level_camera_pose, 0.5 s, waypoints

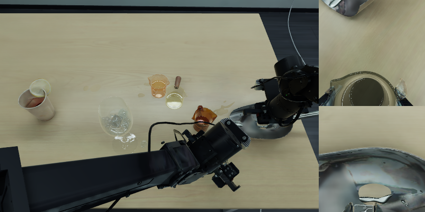R 314 570 302, 0 99 16, 100 0 1, 19. L 150 544 183, 48 81 35, 58 0 -81, 58. Camera 600, 0 85 53, 100 0 0
R578643325500599516600500501019 L538636296548581535558500419058

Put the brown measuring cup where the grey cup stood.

R578643325500599516600500500033 L538636296548580535559500419088
